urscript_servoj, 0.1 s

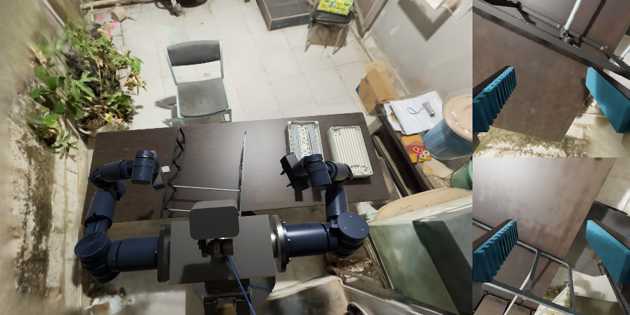R joints 156 -73 44 126 86 -126 -12, 273 -296 247, 5 12 -99, -94 -32 -9, 57. L joints -145 -75 157 -124 -64 127 -20, 336 304 249, 5 15 -99, -96 -25 -9, 59. Camera 1 -48 1277, 37 -2 -93, -8 -100 -1
servoj([2.7270, -1.2705, 0.7709, 2.1986, 1.4993, -2.2055, -0.2171]) # right
rq_move(97) # right
servoj([-2.5324, -1.3148, 2.7316, -2.1570, -1.1153, 2.2127, -0.3446]) # left
rq_move(92) # left

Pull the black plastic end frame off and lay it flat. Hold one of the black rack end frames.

rq_move(101) # right
servoj([-2.5303, -1.3544, 2.7836, -2.1280, -1.0968, 2.2136, -0.2868]) # left
rq_move(95) # left
